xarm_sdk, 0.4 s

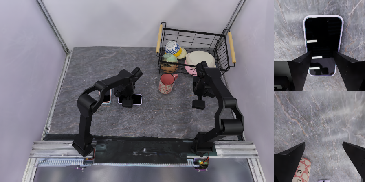R 262 -305 107, 1 -1 -100, -98 18 -1, 86. L 309 72 24, 1 -1 -100, 100 -8 1, 49. Camera -165 3 949, 49 2 -87, 1 -100 -2
right.set_servo_cartesian([261.6, -305.1, 107.4, -179.5, -0.4, -100.4])
right.set_gripper_position(847)
left.set_servo_cartesian([309.4, 71.8, 23.7, 179.5, 0.4, 85.1])
left.set_gripper_position(479)

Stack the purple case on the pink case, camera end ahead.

right.set_servo_cartesian([261.6, -305.3, 107.6, -179.5, -0.4, -100.4])
right.set_gripper_position(850)
left.set_servo_cartesian([308.7, 72.3, 31.7, 179.8, 0.2, 85.1])
left.set_gripper_position(484)
